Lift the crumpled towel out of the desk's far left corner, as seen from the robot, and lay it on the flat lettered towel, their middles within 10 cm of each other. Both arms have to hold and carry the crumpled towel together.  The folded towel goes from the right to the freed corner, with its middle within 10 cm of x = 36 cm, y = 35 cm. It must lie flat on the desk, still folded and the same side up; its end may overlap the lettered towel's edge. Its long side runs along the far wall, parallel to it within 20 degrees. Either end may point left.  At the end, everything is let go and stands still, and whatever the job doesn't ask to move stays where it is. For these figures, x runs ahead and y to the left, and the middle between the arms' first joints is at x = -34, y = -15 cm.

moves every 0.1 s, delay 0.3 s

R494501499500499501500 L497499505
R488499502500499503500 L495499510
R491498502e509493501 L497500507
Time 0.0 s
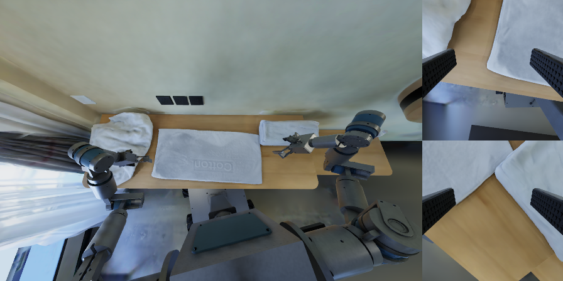C573 R597681293489597519567493574093e647656262 L398690269501600501598499520093e388659221

R491498502501500502500e513491500 L497500507e486491499
R490499502501499503500 L496499510e483488500
R487499502500498504500 L494498512
R486499502500499504500 L494499512
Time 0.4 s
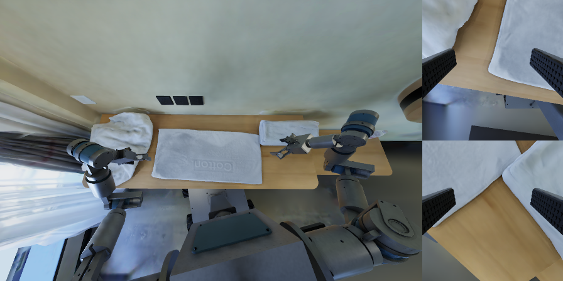C573 R593682291487598517566496575093e647656262 L396690271501600501598499521093e387658222

R486499501501499503500e504497501 L494499511
R489499501501499503500e507495501 L496499509
R490499502501499503500 L496499509e489489501
R487499502500499503500 L495499511e488488502
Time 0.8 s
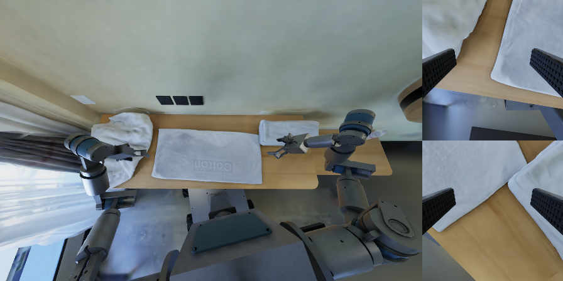C573 R587682291481597516564500577093e647656262 L393690277501600502598499521093e382653223

R486499502500499503500 L494499511
R486499502500499504500 L495499512
R486499501500499504500e501500500 L495499512
R486499501501499503500e500500500 L495498512
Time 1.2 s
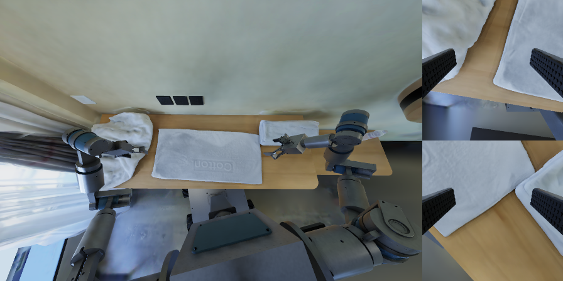C573 R582682291477596516563503578093e648656262 L390689282501600502598499521093e379649224

R486499502501498503500 L495498512
R488499502500499503500 L495499511
R488499502500499504500 L495499510
R486499502500499504500 L495499511
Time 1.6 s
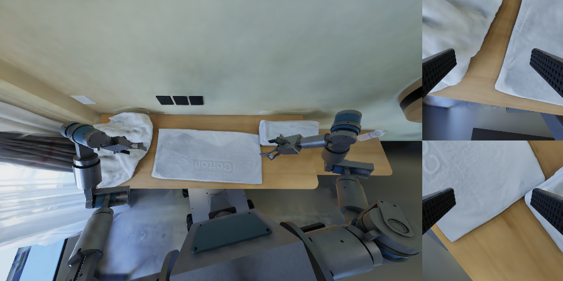C573 R576683290472595514561507579093e647657262 L387688287501600501598499520093e378645226

R486499501500499503500 L495500512
R486499501501499503500 L495500512
R486499502501499504500 L495499511501500500500
R486499502500499504500 L496499511
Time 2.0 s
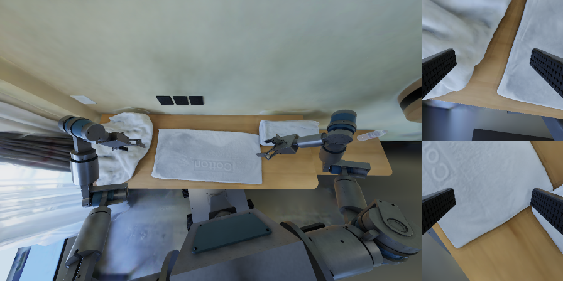C573 R571683290467594512559510580093e645658261 L385688291501600501598499520093e377642228

R486499502500499504500 L496500511
R487499502500499503500 L496500511
R487499502500499503500 L496501510501500500500
R486499502501499503500 L496502510502500501500
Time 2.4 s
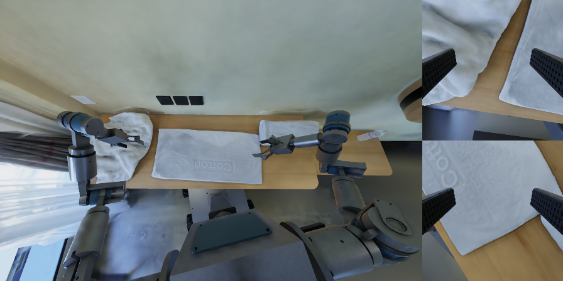C573 R564684289461592510556515581093e643660261 L382688296500600502598499521093e377639230

R486499502501499504500 L496502510502500501500
R486499502500499504500 L496502510502501501500
R486499501500499503500 L496503510502501501500
R486499502500498503500 L496503510502500500500
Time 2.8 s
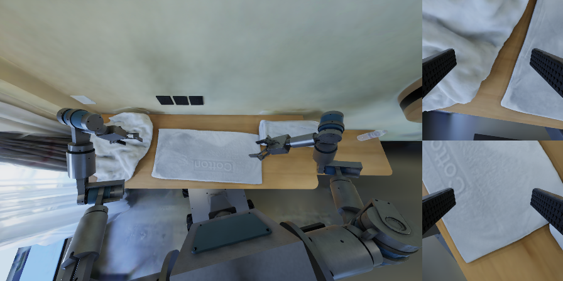C573 R558684288457590508554518582093e641662260 L379688301499600504598500521093e377637231

R486499502500498504500 L497503511502500500500
R488499502501499503500 L497502509502500501500
R489499502501500503500 L496504509503500501500
R489499502500500503500 L496506510505500502500
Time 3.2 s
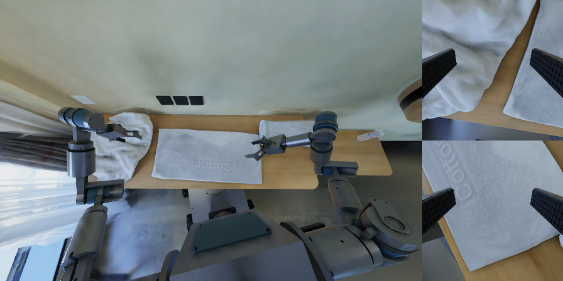C573 R552685288452588506551522583093e639664259 L377689306498600508598501520093e377636231

R488499502500499503500e492506497 L496506511505500502500
R488499502501499503500 L496507510504500502500
R490499502501499503500 L496507509504500502500
R491499503 L497506508504500501500
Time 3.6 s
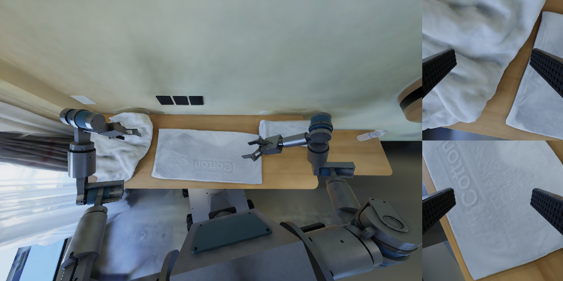C573 R547685287449586504549525584093e637665258 L374690310495599514598502521093e376637230

R492499503500500502500 L498505507503500501500
R494498503 L498505507503500501500
R497498503 L498505506503500501500
R497498504501500501500 L499505505503501501500
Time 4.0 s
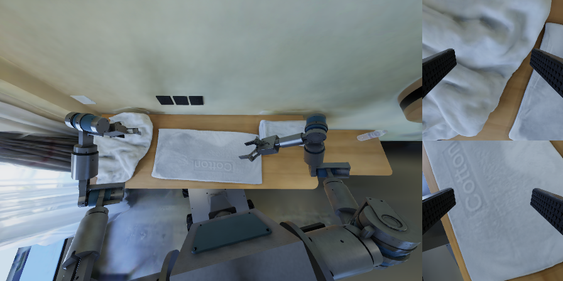C573 R543686286446584503546527584093e635667257 L372692314492598520598504521093e376639228

R497498504 L500504504502501501500
R498498503 L500504504502500501500
R498498503501500501500 L500504504
R498498504 L500504503502500500500
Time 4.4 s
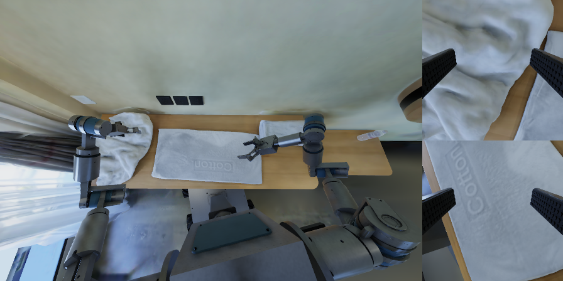C573 R541686286444583502546529584093e634668257 L370694317490596524598505521093e375641227

R499498504 L500503503
R499498504 L500503502501500500500
R499498503 L500503502
R499498503501500501500 L501502502501500501500
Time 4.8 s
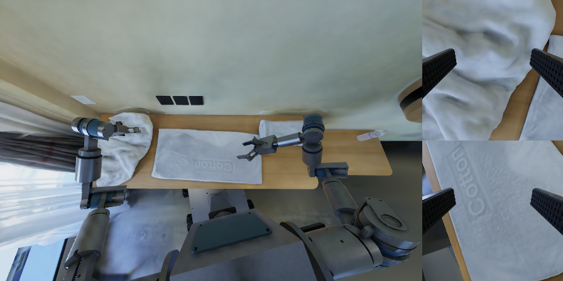C573 R540686286444583501545529584093e634668256 L369695319488596527598506521093e375643226

R499498504 L501502502
R500498504 L501502501
R500498504 L501502501501500499500
R500498504 L502502501
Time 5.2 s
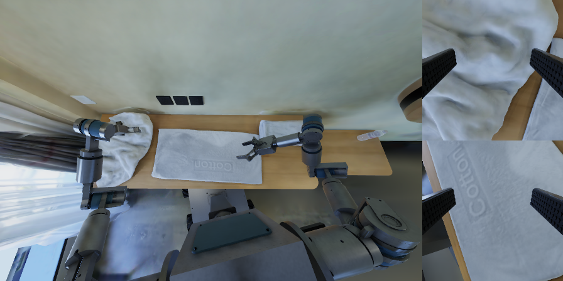C573 R540686286443582501545529585093e633668256 L369696320487595528597507521093e375644225

R501498504 L501503500501500500500
R501498503 L501502501
L501502501
L501502502501500500500
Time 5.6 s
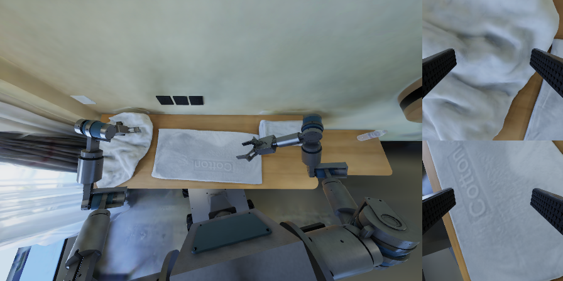C573 R539686286443582501545530585093e633668256 L368696320487595530597507521093e375644224

L501502502
L501503501
L501502501501500500500
L501502501
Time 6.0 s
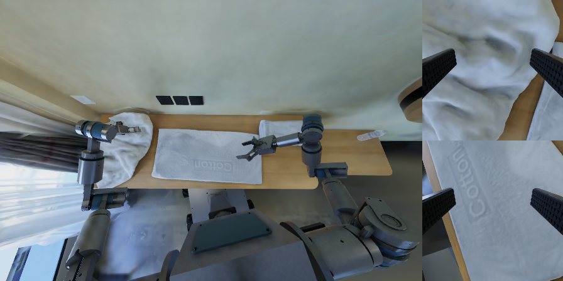C573 R539686286443582501544530585093e633668256 L368697321486594531597507521093e375645224

L502502500
L502501500
L502501500
L503501500
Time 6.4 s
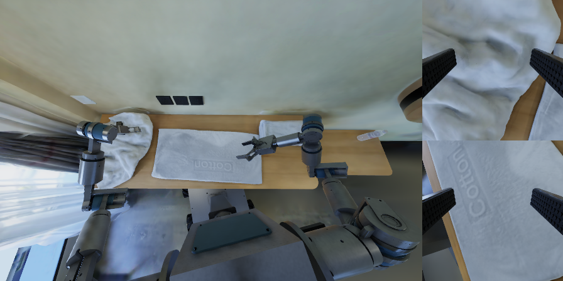C573 R539686286443582501544530585093e633668256 L367697322486593532597507521093e375646223

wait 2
L500501500
L500502500
L501503500
L501503500
L500502500
L500502500
L500503500
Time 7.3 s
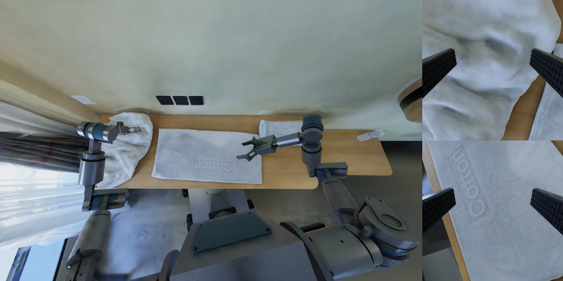C573 R539686286443582501544530585093e633668256 L368698322486594532597507521093e375646223

L500502500
L500502500
L500502500
L500503500
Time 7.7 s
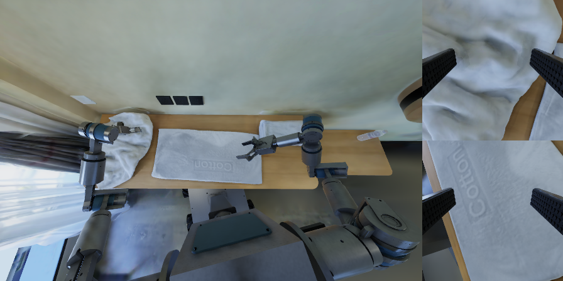C573 R539686286443582501544530585093e633668256 L368698322486594533597507521093e375646223

L500503500
L500503500
L500502500
L500502500
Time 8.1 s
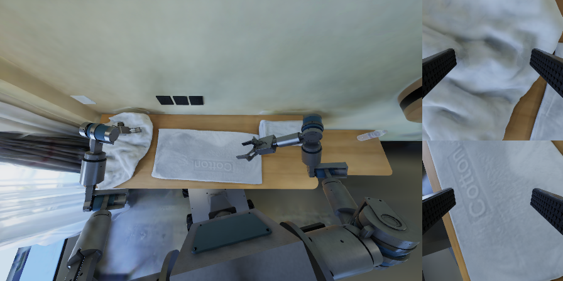C573 R539686286443582501544530585093e633668256 L368699322486594533597507521093e375647222

L500502500
L500503500
L500503500
L500502500
